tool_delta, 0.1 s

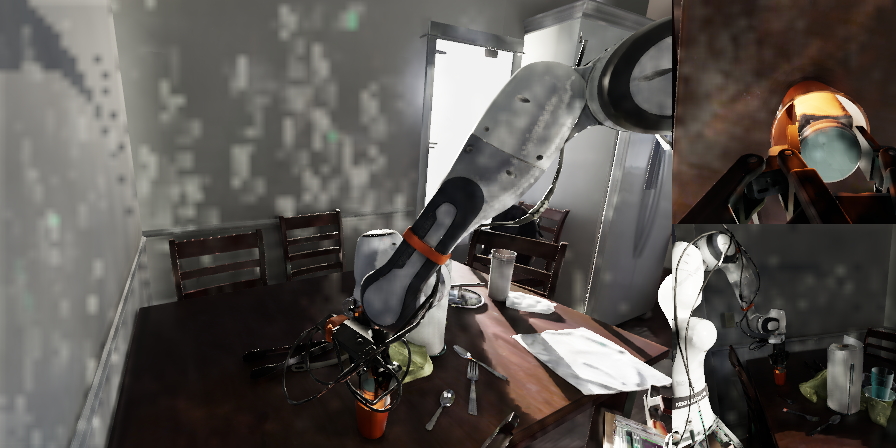R 80 502 591, 0 100 -2, -62 1 78, 44. Camera 604, 0 23 97, 100 -1 0

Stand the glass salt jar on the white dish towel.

R498497492500500501460
